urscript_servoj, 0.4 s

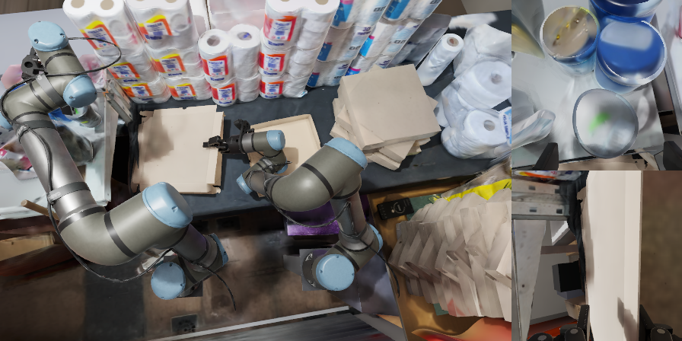R joints -52 -128 -115 28 130 67, 504 160 295, 13 89 -44, -6 -44 -90, 42. L joints -59 -105 -71 -83 107 -56, 588 568 545, 2 37 -93, 100 -3 1, 88. Camera 78 3 1381, 28 -3 -96, -5 -100 2
servoj([-0.9081, -2.2327, -1.9993, 0.4941, 2.2721, 1.1694]) # right
rq_move(133) # right
servoj([-1.0307, -1.8392, -1.2410, -1.4414, 1.8713, -0.9816]) # left
rq_move(0) # left

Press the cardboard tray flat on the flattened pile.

servoj([-0.8774, -2.2058, -2.0163, 0.2581, 2.1503, 1.0538]) # right
rq_move(79) # right
servoj([-1.0294, -1.9001, -1.2154, -1.4900, 1.8813, -1.1928]) # left
